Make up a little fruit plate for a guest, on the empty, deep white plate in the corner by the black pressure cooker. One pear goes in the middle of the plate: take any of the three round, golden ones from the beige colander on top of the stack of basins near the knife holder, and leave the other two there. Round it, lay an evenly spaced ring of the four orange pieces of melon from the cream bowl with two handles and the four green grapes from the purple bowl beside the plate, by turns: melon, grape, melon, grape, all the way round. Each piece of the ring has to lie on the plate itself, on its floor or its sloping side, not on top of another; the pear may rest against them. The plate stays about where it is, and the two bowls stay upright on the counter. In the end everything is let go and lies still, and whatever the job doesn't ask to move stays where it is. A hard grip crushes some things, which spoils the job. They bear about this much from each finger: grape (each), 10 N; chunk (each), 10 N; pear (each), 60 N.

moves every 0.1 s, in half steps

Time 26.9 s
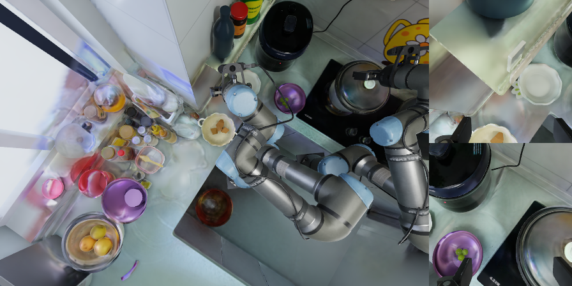C585 R655698341496588547600499509088 L520698326496588548599498512088

L496512481496500499500
L493522465494500499500
L476546422486498498500
L466560394482496496500
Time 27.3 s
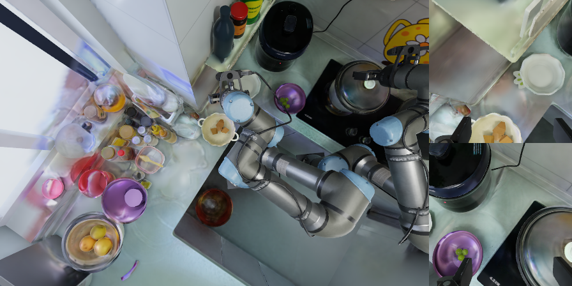C585 R655698341496588547600499509088 L519702320496589545599498512088

L445562371481488493500
L435554372483482492500
L416542376485474490500
L410536379485470490500
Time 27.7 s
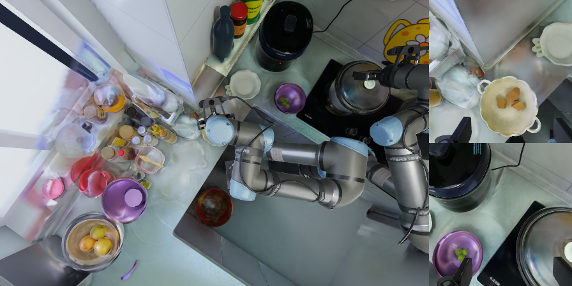C585 R655698341496588547600499509088 L505713294497594533597494525088

L405532380487468490500
L405532380485468490500
L405534380487468490500
L403532380487466490500
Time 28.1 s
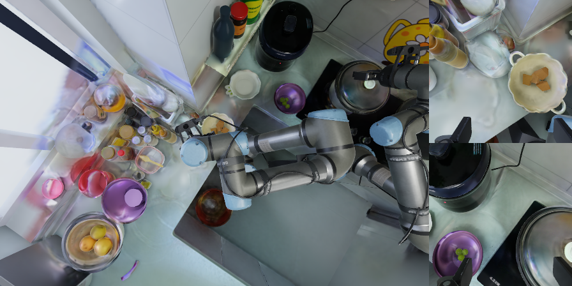C585 R655698341496588547600499509088 L487719272497597524589492545088

L404532378487466492500
L403532380487466492500
L401530382487466494500
L401530382486466496500
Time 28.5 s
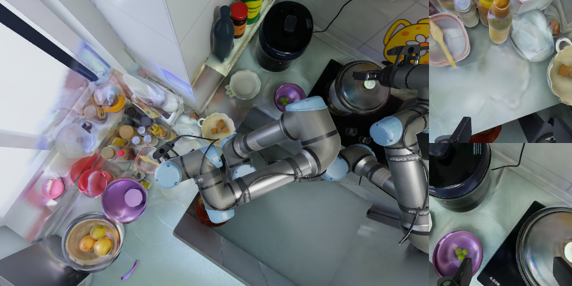C585 R655698341496588547600499509088 L472724252497599516578492562088

L399528383488466496500
L397528383488466496500
L392526386490464497500
L392526388490466497500
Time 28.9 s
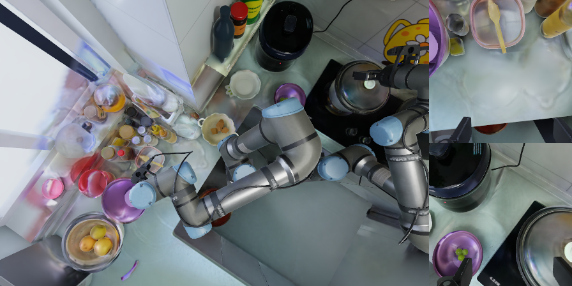C585 R655698341496588547600499509088 L450730229497600507560496580088

L392526390494466499500
L390526392494466499500
L387526394494464501500
L385524396494466499500
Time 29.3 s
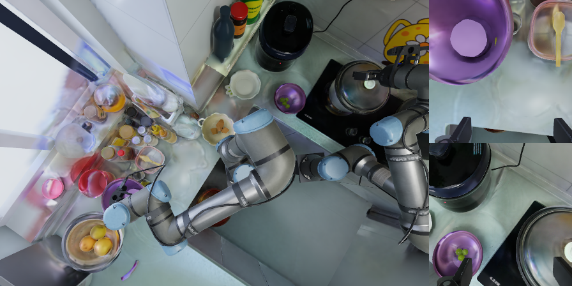C585 R655698341496588547600499509088 L430735209496600503541499591088

L383524397496466499500
L381522399498466500500
L378522401498466502500
L378522403498466502500
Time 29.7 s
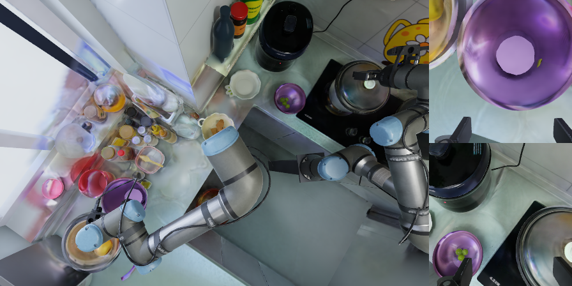C585 R655698341496588547600499509088 L408739191495600500521501598088

L378522405500466502500
L378522405500466502500
L378522405500466502500
L377524407500466502500
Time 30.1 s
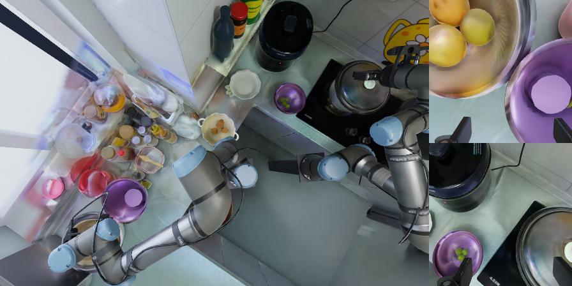C585 R655698341496588547600499509088 L385742173494600498499502600088

L378524405500466502500
L380524405502466502500
L392520417502470500500
L407520427502474500500
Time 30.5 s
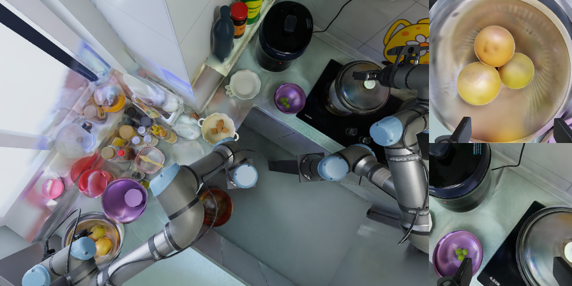C585 R655698341496588547600499509088 L364746157493600498479501598088

L436514451500482500500
L458512466500488500500
L482506485
L491506493
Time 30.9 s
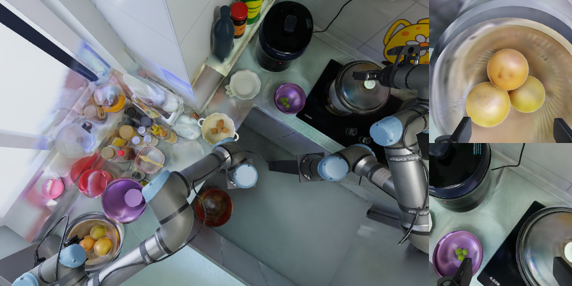C585 R655698341496588547600499509088 L356747151493600497472501596088

hold
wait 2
L487516494502498502500
L471528488501496504500
L450556479505492507500
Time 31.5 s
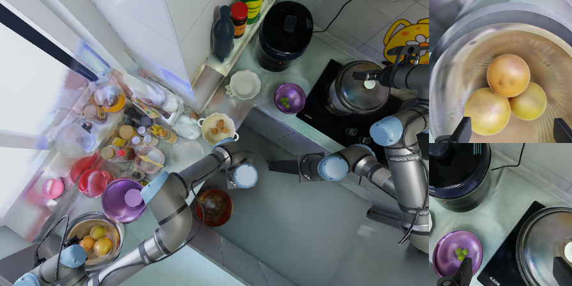C585 R655698341496588547600499509088 L353751150492600498471499596088

L439574476505490509500
L452596481505494507500
L469604492
L488594498
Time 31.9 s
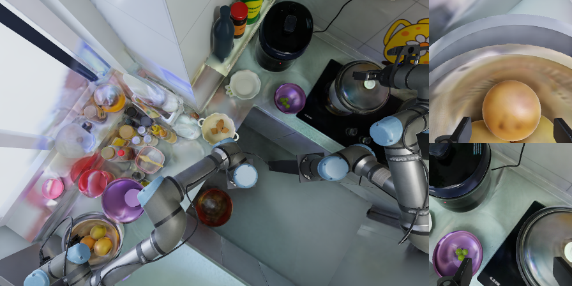C585 R655698341496588547600499509088 L345768147488599500467496594088

L490582501
L494552503
L495536503
L498514502
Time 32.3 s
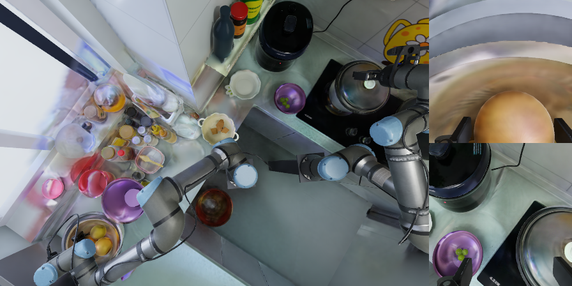C585 R655698341496588547600499509088 L344777147488599500467496594088

L498508502
L498504502500500500463
L500502502500500500463
L500502502500500500464
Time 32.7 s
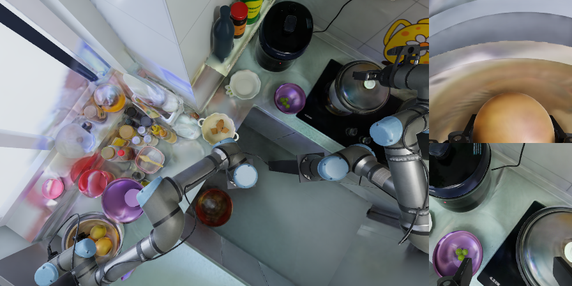C585 R655698341496588547600499509088 L344778147488599500467496594070

L500502502500500500479
L500500500500500500482
L500500500500500500482
L502480500500500500482
L504458501
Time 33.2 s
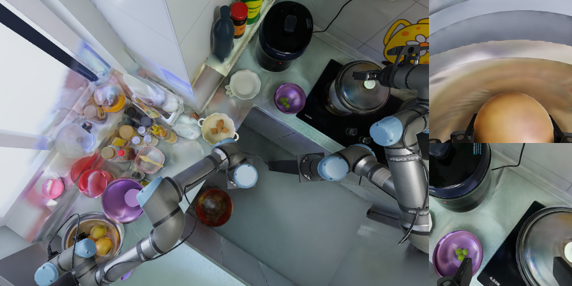C585 R655698341496588547600499509088 L344777147489599500467496594069

L510406499
L512368498
L531352506498508500490
L546360516496516499490
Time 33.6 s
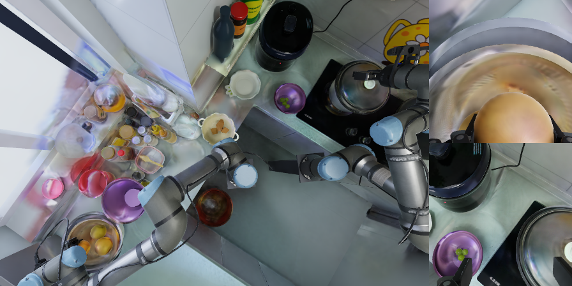C585 R655698341496588547600499509088 L348755148489599500470496595069

L583400542494534497490
L609440559494548497490
L631478574494560497490
L629488574494564497490
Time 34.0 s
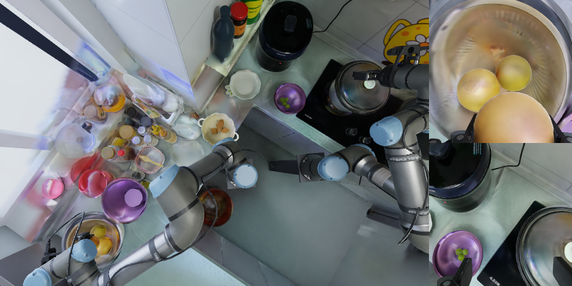C585 R655698341496588547600499509088 L368746159492600501500500600069

L631496576494564497490
L629496576494564497490
L631498576494564497490
L631500574495564495490
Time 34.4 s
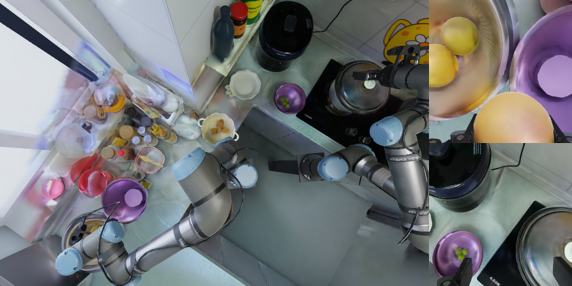C585 R655698341496588547600499509088 L392747174495600500541502591069

L631500574497564495490
L631500578497564495490
L626502582496566497490
L624504585496568497490
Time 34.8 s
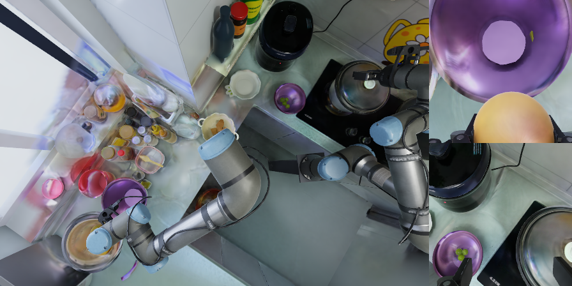C585 R655698341496588547600499509088 L416748189498600500574501567069

L619508593498570498490
L616510597498570498490
L609514604498572498490
L604516607498574500490
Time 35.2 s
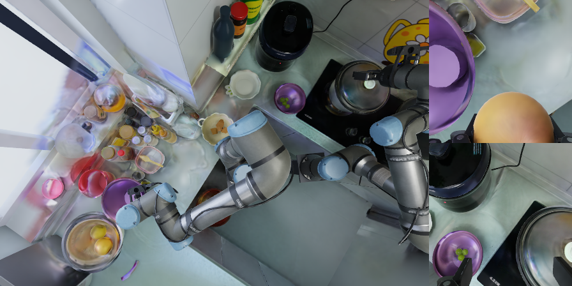C585 R655698341496588547600499509088 L438750207500600500596500527069

L595520614500576500490
L593522618500576500490
L584524622500576500490
L582526624500576500490
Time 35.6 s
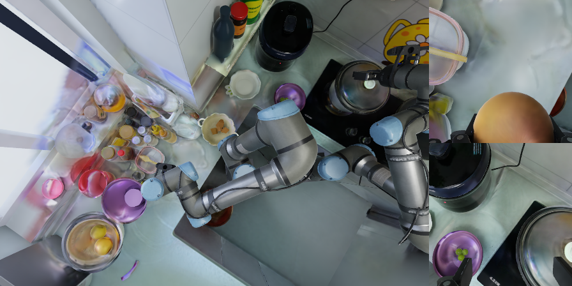C585 R655698341496588547600499509088 L455755229500600500598500479069

L577528628500578500490
L577528628500578500490
L577528628500578502490
L580528626500576502490
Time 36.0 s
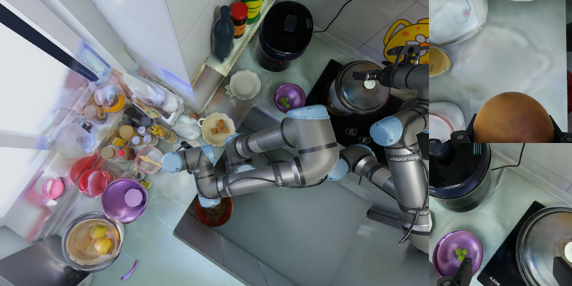C585 R655698341496588547600499509088 L469760252500600500576500434069

L582528626502578502490
L582526624502578502490
L584526624501578504490
L586524623501576506490
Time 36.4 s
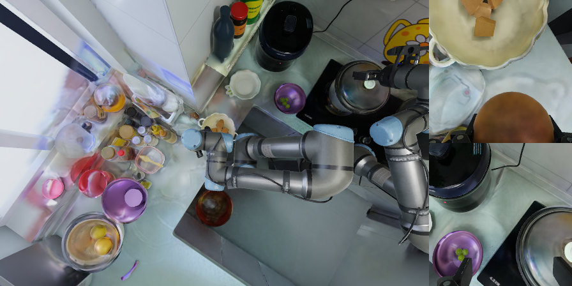C585 R655698341496588547600499509088 L485766275499600501535501406069

L590524621501578506490
L591524619501578506490
L595524618501578506490
L595524616501576508490
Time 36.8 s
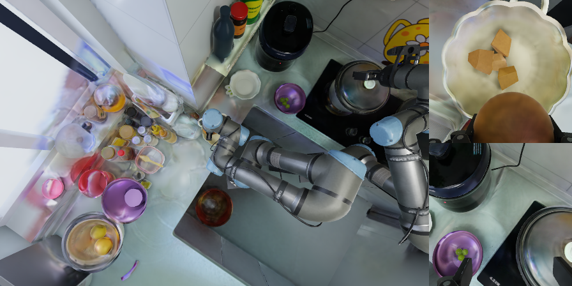C585 R655698341496588547600499509088 L502770297496600503486502401069

L595522616499576508490
L595522618499576510490
L590518621497576510490
L588518623499574510490
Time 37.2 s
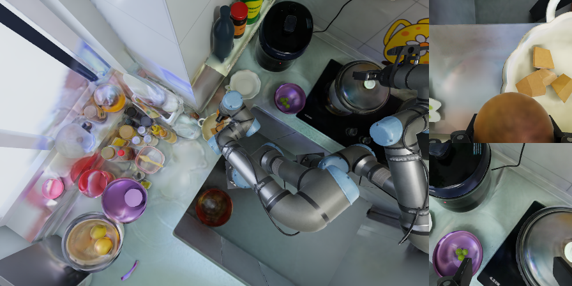C585 R655698341496588547600499509088 L519774319492600505441499419069

L584518626497574510490
L584518626496574512490
L579516630494572511490
L579516632492570511490
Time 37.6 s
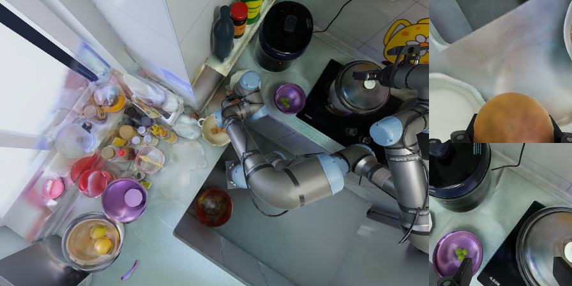C585 R655698341496588547600499509088 L533777339488599506414493450069

L573526629492570511490
L572536625492570511490
L555556596493556507490
L541568572495544505490
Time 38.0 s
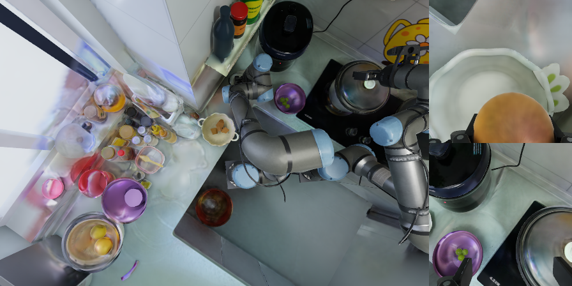C585 R655698341496588547600499509088 L547786363485599507401485494069

L519560535497526504490
L511542522500518502490
L503518506
L501510504
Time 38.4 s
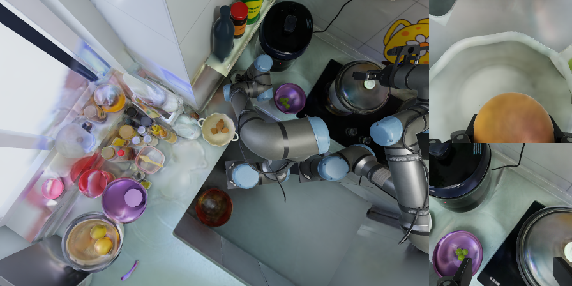C585 R655698341496588547600499509088 L549793367485599508401484504069

hold
hold
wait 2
L500506502
L499514504
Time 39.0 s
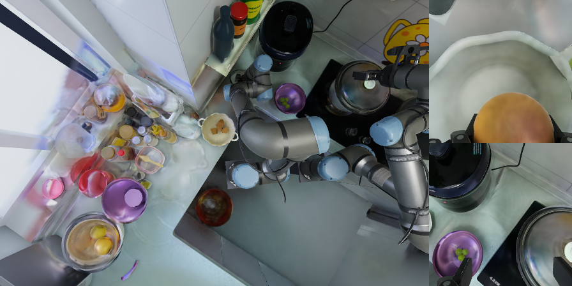C585 R655698341496588547600499509088 L549793367485598508401484504069

L497520504
L498522502
L498518502
L498514500
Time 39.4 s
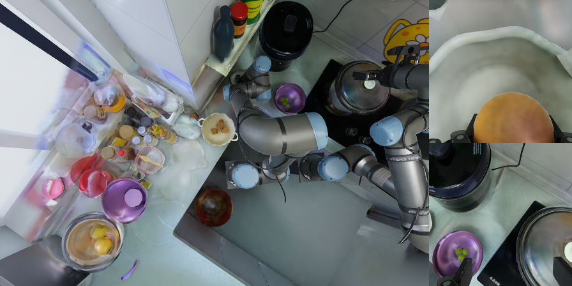C585 R655698341496588547600499509088 L548797367485598508401484504069

L498506500
hold
hold
hold
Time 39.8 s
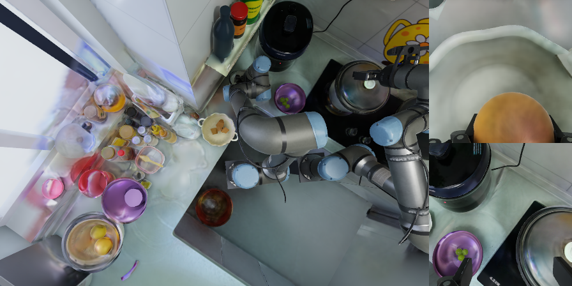C585 R655698341496588547600499509088 L548797368485598508401484504069

L500502498498498500517
L500502498498498500517
L500500498500498500517
L500498500500500502508
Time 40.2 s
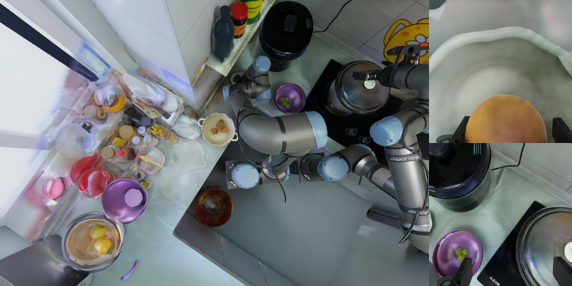C585 R655698341496588547600499509088 L548798367485599507401484503086

hold
hold
hold
hold
L504482499
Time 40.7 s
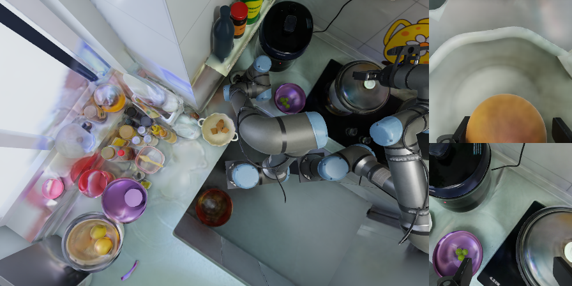C585 R655698341496588547600499509088 L548797367484598507401484504085

L508462497
L536424485500492498500
L560402476501486496500
L596408459497474495460
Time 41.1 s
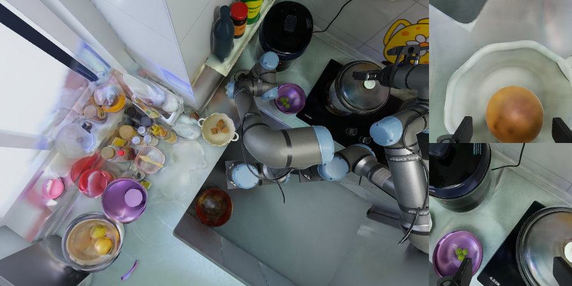C585 R655698341496588547600499509088 L556784364485599506401485497085

L616432451495466495460
L635464444493458495460
L635478444495456493464
L639490442493456495481
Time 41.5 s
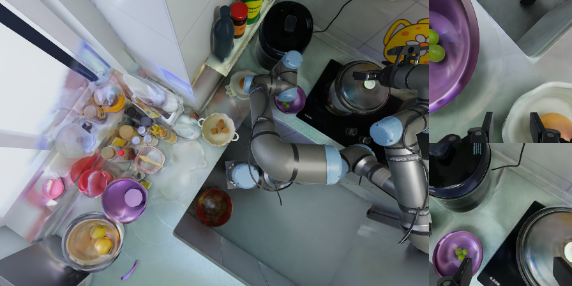C585 R655698341496588547600499509088 L580778354489599498405488472037

L637488442493456495488
L637492442492456497500
L635496442492456497500
L618504447492462499500
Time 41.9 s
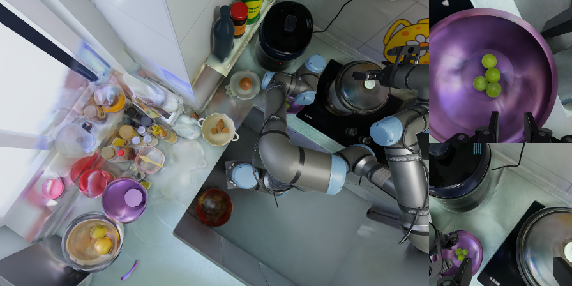C585 R655698341496588547600499509088 L604776343492599490416488448031

L601510455492468501500
L563518470496480501500
L537522481498490500500
L509516491
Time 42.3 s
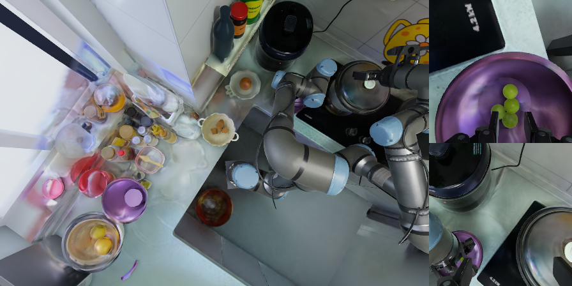C585 R655698341496588547600499509088 L615779338494599487423487438031

L505508495
hold
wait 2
L500516498498496502500
L499534494495492503500
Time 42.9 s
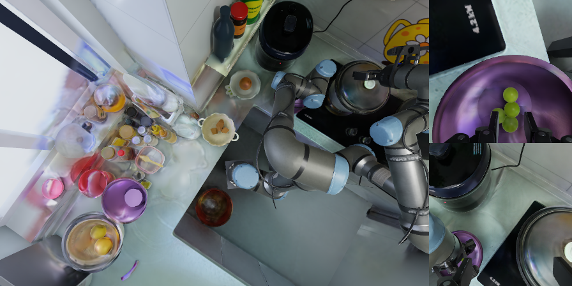C585 R655698341496588547600499509088 L616781337494599486424486437031

L495564489493488505500
L494582485493490505500
L494580487495494503500
L494568487
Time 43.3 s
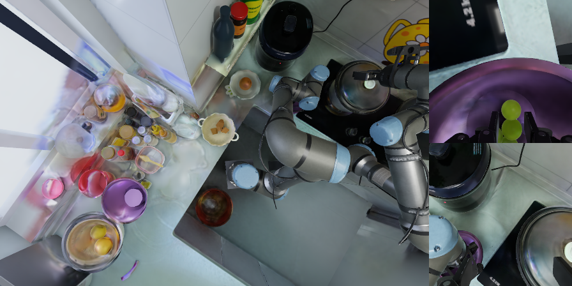C585 R655698341496588547600499509088 L615794335492598482427482434031

L495544491
L497530494
L498512498
L498506498
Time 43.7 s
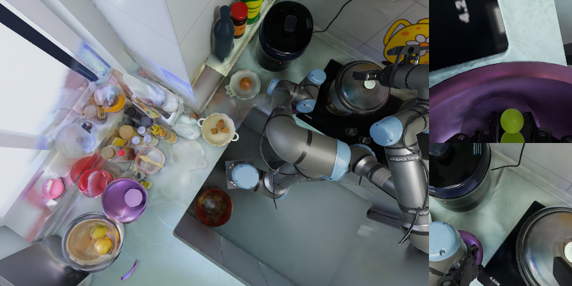C585 R655698341496588547600499509088 L615799334492598482427482434031

L498502500500500500493
L498502500500500500493
L500502500500500500493
hold
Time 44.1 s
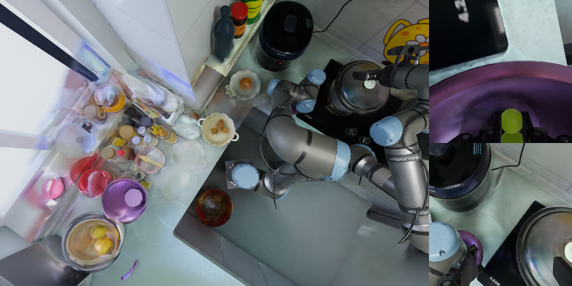C585 R655698341496588547600499509088 L614800334492598482428482433024

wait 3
L502488502
L501476504
L503446510
L506424515
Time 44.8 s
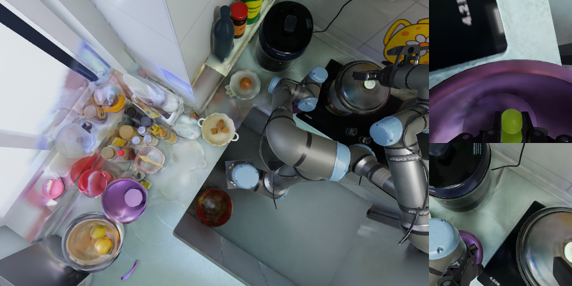C585 R655698341496588547600499509088 L615794335492598482427482434024

L506426515
L505444511
L501472504
L502486502
